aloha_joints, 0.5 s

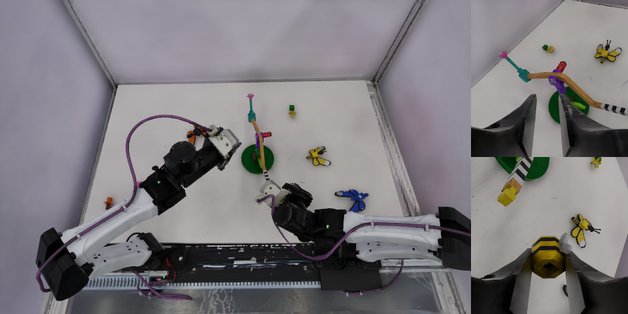R joints 76 57 28 -18 53 -7, 184 -133 131, 87 21 -44, 48 -58 66, 34. L joints -47 60 45 9 0 16, 268 37 294, 68 -73 -10, -72 -64 -27, 24. Camera -150 17 968, 48 2 -88, -1 -100 -3
[-0.822, 1.048, 0.794, 0.160, -0.003, 0.287, 0.27, 1.325, 0.994, 0.489, -0.310, 0.927, -0.130, 0.39]

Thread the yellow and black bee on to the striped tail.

[-0.755, 0.960, 0.683, 0.151, 0.271, 0.399, 0.26, 1.609, 1.139, 0.477, -0.061, 1.246, -0.047, 0.00]
